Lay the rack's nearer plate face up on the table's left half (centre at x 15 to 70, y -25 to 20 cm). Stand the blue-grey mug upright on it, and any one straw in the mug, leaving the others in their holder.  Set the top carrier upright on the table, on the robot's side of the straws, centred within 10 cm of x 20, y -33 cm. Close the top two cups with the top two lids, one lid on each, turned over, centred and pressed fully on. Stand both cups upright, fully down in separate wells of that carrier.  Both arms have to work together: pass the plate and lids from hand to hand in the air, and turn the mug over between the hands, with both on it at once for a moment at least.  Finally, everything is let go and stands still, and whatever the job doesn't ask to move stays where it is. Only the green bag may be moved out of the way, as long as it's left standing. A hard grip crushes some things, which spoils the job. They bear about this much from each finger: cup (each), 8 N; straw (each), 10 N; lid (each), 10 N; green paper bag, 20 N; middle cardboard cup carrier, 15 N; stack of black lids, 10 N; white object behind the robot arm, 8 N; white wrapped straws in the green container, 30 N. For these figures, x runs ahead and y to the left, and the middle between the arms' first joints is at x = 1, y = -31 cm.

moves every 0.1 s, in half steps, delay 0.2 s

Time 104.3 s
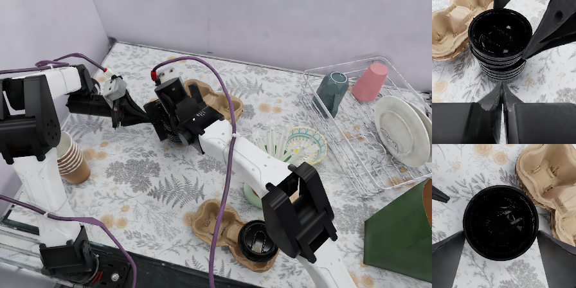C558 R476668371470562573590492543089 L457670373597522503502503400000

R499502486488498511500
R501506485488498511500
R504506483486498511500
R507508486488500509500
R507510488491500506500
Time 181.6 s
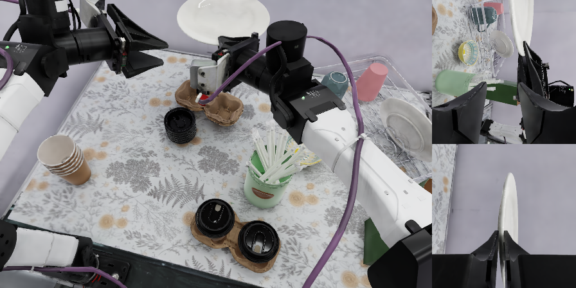C558 R505604372428516567504404527005 L477602367577531556534406505040

L508496541493486487500
L511498538493488489500
L515500536493488489500
L516500533494490491500
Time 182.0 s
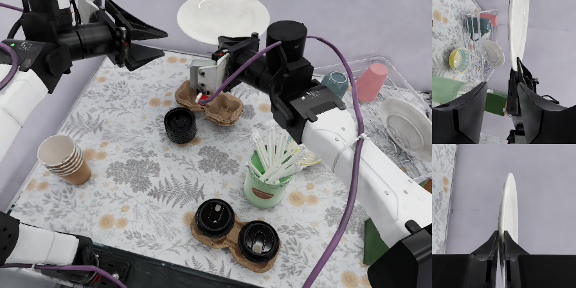C558 R505604372428516567504404527005 L476601372574530561528405513040

L516500533496490491500
L514500532496492493500
L512500524501494494500
L511500520
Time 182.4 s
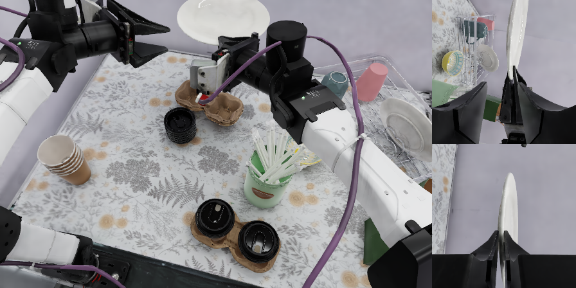C558 R505604372428516567504404527005 L478601374571530563523405520040

L510500514
L509502512
L509504512
L509506510
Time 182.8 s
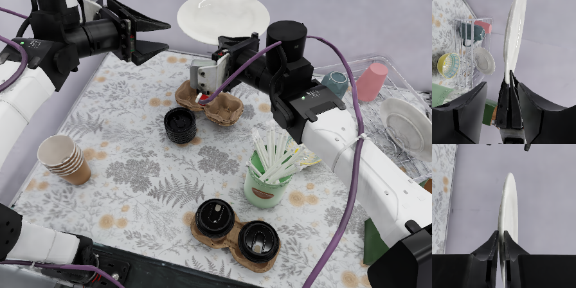C558 R505604372428516567504404527005 L478600376571529564521404521040

L509508510
L506510507
L503510503
L500510502
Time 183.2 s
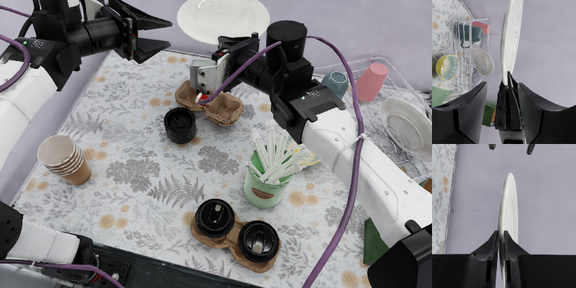C558 R505604372428516567504404527005 L479600377571527565521404518040

L500510500
L500510500
L500510500
L500508498
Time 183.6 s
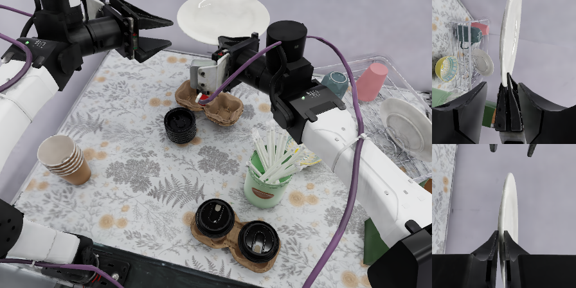C558 R505604372428516567504404527005 L479600377571527565521404518040

L500506498
L500504498
hold
hold
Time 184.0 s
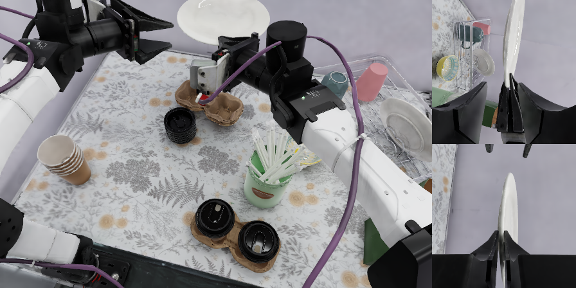C558 R505604372428516567504404527005 L479601377571528565521404519040

hold
L506500499
L510500500498500500500
L523500503496500501500
L534502506494500499500
L538502514494500499500
L537496518
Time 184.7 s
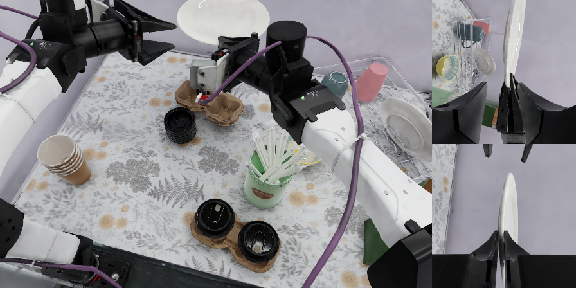C558 R505604372428516567504404527005 L482603377572529563522404520040

L528488524
L522484524
L518480523503496495500
L510474518505496495500
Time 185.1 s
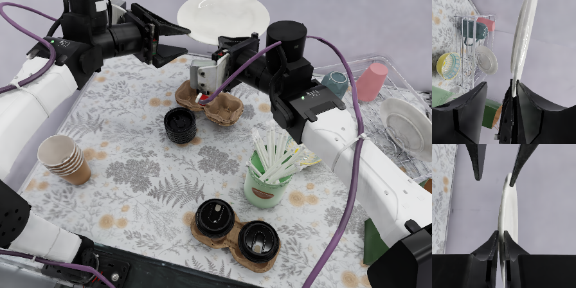C558 R505604372428516567504404527005 L488606379572533561523406524040

L510470516507498496500
L510470518507498496500
L515472519507498496500
L515474519507498496500
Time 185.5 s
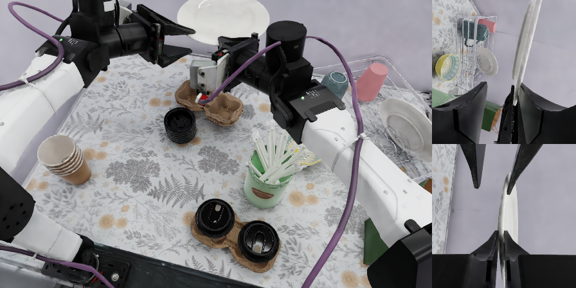C558 R504604372428516567504404527005 L489607381571533561523406525040

L514474515507498496500
L507470513509498496500
L504468509509498496500
L502466508509498496500
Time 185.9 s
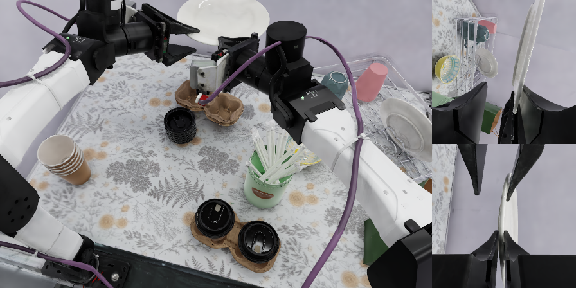C558 R505604372428516567504404527005 L492609382571534561523406526040

L502468508509500494500
L502468508509500494460
L504468507509500496460
R500496500 L501476506505498497474
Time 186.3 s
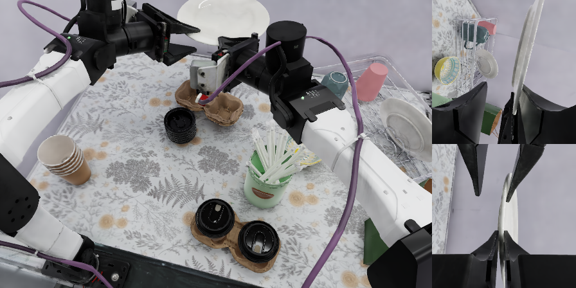C558 R504604372427516567503404527005 L492607383571533562522406524026

R502490500 L500492502
R502494500 L498496500
R502496500
R502496500
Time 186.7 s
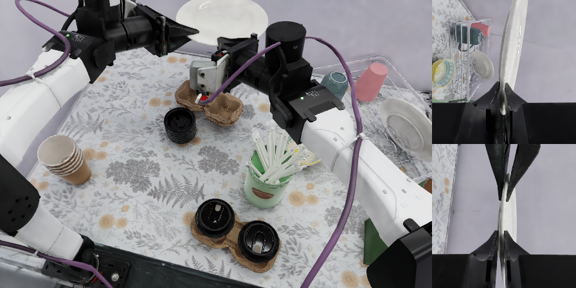C558 R504604372427516566504404527005 L492605383572530563521405522005

R502496500
R502496500
L500498500
hold
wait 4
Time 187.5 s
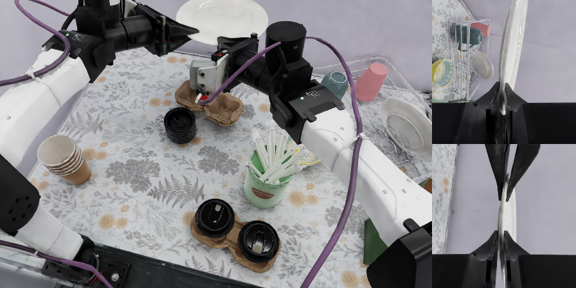C558 R504604372427516567504404527005 L492605383571530563521405522005

R501498498500500500530
R502498500500500500530
R501500498498500500526
R501512498492500500500 L502484500510502500496
R501512496492500500500 L502480500512502499496
R501512496492500500500 L502480500512502499496
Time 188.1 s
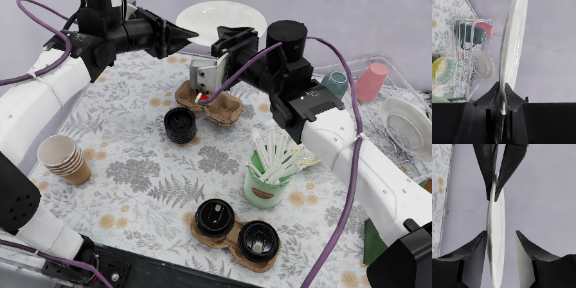C558 R504603373427513567504403524034 L492607383570534562521406527005

R501510496492500500500 L500482500512502499496
R501510496494500499500 L500482500512502499496
R501512496494500499500 L500482500510502500496
R500512498494500499500 L502484500508502498496
R500516498494500499500 L501488498506502499496
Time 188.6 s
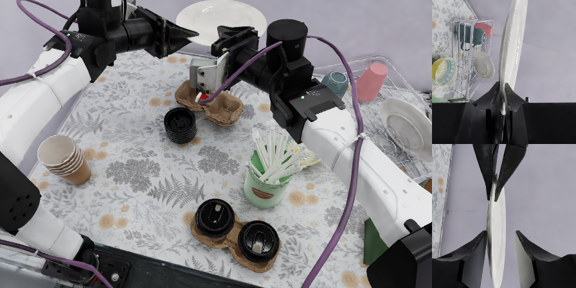C558 R504602372427514567504403524034 L492606384570533563521406525005

R505514485494500499500 L501488498
R508510471494500499500 L500490498
R518506444494502499500 L500492498
R526504426492504500500 L499494496
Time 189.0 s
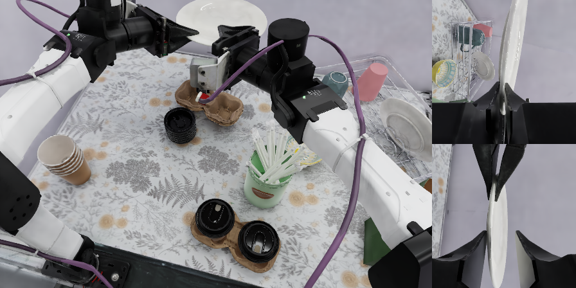C558 R505601371427514567504403524034 L492606384571531563521405523005

R522508429492504500500 L499496496
R527518442484512510500 L499496496
R534544461473522515500 L499498496
R547578491462532521540 L490508502498496500496
